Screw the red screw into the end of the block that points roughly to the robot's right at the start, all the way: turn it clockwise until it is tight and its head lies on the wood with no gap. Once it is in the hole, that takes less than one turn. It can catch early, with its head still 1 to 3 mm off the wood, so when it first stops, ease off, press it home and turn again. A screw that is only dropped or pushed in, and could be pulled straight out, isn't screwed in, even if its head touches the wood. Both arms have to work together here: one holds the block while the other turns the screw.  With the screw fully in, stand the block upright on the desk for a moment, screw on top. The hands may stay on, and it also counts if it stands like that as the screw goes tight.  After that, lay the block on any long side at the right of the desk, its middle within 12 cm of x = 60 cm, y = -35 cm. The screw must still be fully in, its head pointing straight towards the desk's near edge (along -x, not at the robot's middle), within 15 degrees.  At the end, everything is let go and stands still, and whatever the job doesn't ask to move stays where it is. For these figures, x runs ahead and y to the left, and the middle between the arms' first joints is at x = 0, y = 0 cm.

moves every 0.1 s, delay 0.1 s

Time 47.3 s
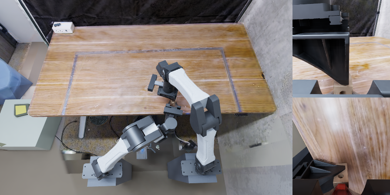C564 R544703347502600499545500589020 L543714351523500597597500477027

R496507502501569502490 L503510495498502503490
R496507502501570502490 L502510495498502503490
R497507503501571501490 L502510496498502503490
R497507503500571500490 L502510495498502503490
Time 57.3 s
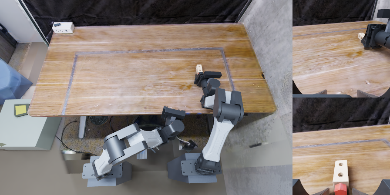C564 R591717397499515599599510499045 L542709337525523594597501475060

hold
R500491486498501500500
R500483472496501501500
R499468469491500501500
R502454476487500500500
R504445484485500500500
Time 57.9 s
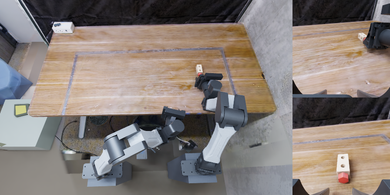C564 R590713389499522597599511498045 L542709337525523594597501475060

R502448484482500500500
R502473487484500501500
R501498488486501501500
R501518489488501502500
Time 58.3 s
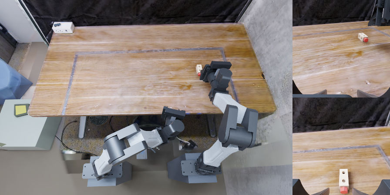C564 R591693387499530595600509498045 L542709337525523594597501475060

R502519492491501502500
R503509497496501501500
R504503501
R504501502
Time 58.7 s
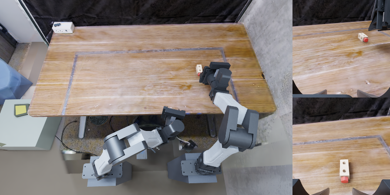C564 R590697384498539592599510498045 L542709337525523594597501475060

R505500503
R505499503
R505499503
R505499503
R505499503
R505499503
R504499503
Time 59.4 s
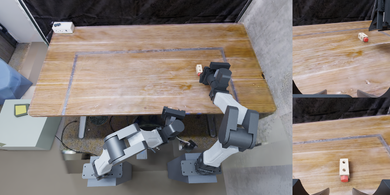C564 R590698384498539592599510497045 L542709337524523594597501475060

R503499504
R503499504
R503499504
R503499504
R503499504
R503498504
R503496503
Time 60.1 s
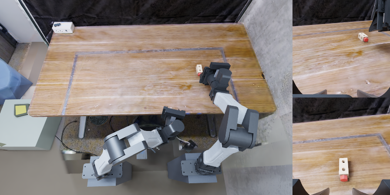C564 R590699384498540592599510497045 L542709337524523594597501475060

R502495503
R502495504
R502495504
R502495504
R502494504
R502494504
R502495503
R502496502
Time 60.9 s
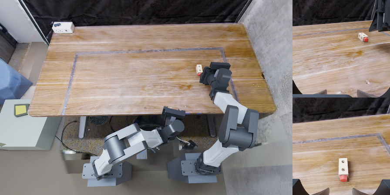C564 R591698384499540592599510497045 L542709337524523594597501475060

R501496502
R501496502
R501496502
R501496502
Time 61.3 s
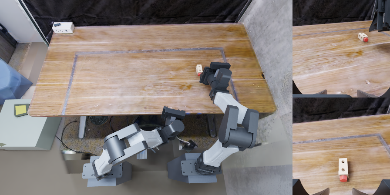C564 R591698384499540592599510497045 L542709337524523594597501475060

R501496503
R501496502
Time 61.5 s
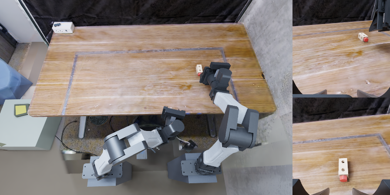C564 R591698384499540592599510497045 L542709337524523594597501475060

done
